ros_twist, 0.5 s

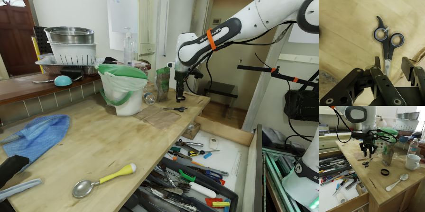R 564 -278 67, 0 0 -100, -25 97 0, 40. Camera 465 538 423, 22 -87 -45, -96 -27 6

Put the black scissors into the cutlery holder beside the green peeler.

twist: {linear: {x: 0.020, y: 0.014, z: -0.061}, angular: {x: 0.00, y: 0.01, z: 0.01}}
gripper: {position: 0.040}
